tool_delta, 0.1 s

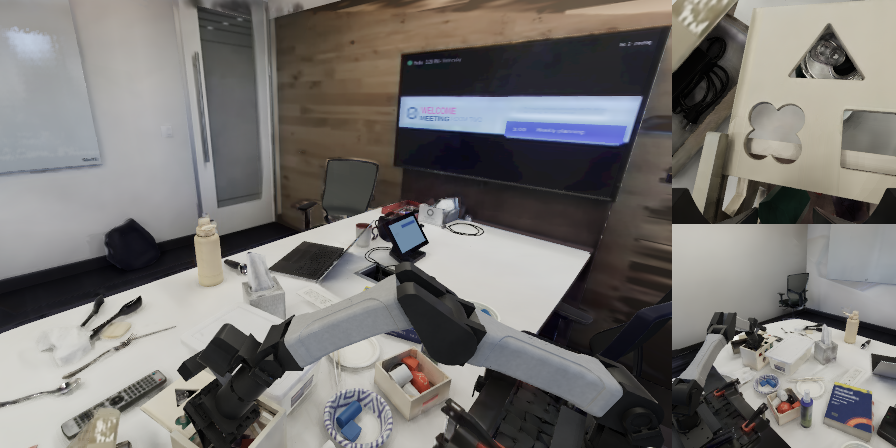R -186 580 410, -58 81 5, 37 21 91, 47. Camera 669, 1 34 94, 100 -3 0

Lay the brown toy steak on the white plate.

R521492473501502499501
